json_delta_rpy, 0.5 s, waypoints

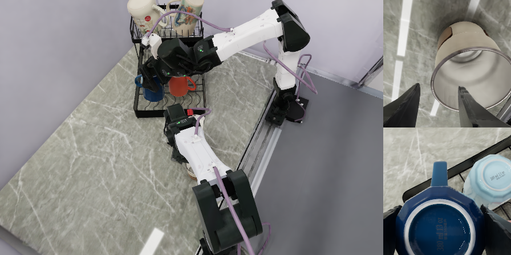R 445 -61 207, 90 4 -44, 2 -100 -5, 73. L 204 117 93, 4 -26 -97, -96 -26 3, 39. Camera 32 390 862, 25 -44 -86, -88 -47 -1

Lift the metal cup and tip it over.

{"right": {"position": {"x": -4.1, "y": -5.8, "z": -98.8}, "rotation": {"roll": -3.8, "pitch": 2.9, "yaw": -0.1}, "grip": 0.37}, "left": {"position": {"x": -1.6, "y": 1.3, "z": -37.8}, "rotation": {"roll": 0.6, "pitch": 0.3, "yaw": -0.1}, "grip": 0.00}}
